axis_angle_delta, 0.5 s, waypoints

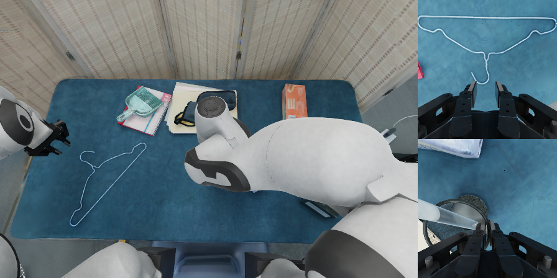R 407 5 91, 0 0 -100, -82 57 0, 5. L 376 505 192, 0 0 -100, -84 54 0, 28. Camera 119 -10 873, 41 3 -91, 5 -100 -2

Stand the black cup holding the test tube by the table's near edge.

right position: 0.0 0.0 5.7; rotation: 0.48 0.76 0.44 0.2; gripper: 0.0
left position: 0.0 0.0 0.0; rotation: -0.91 -0.42 -0.02 0.1; gripper: 2.8
